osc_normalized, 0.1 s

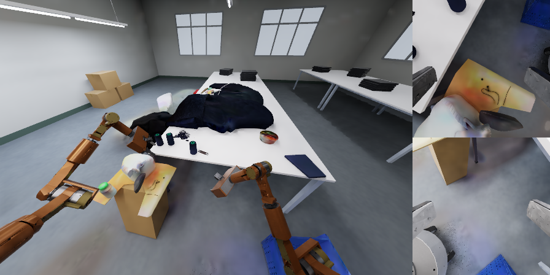R 669 -55 118, 32 38 -87, 77 -64 1, 84. L 871 351 201, 14 -49 -86, -97 -26 0, 84. Base. Head 0 39. Camera 329 2 726, 78 0 -62, 0 -100 -1

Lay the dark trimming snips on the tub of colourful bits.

[0.000, 0.000, 0.000, 0.000, 0.000, 0.000, -0.99, 0.000, 0.000, 0.000, 0.000, 0.000, 0.000, -1.00, 0.029, -0.012, 0.006, 0.000, 0.000]
